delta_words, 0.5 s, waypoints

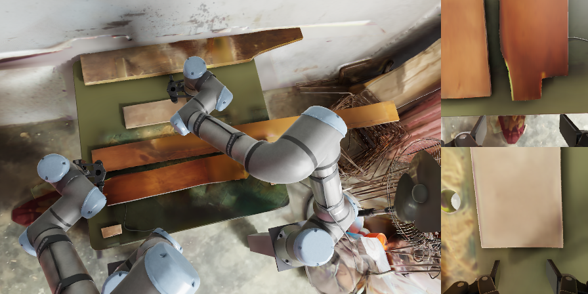R 8 1222 529, 0 100 0, -17 0 99, 60. L -361 1150 172, -1 100 0, 18 1 -98, 88. Camera 1239, 10 96 27, 99 -10 0

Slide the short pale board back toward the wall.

R left 38 down 4 near 8 tipaway 0 close 1 L right 0 close 1
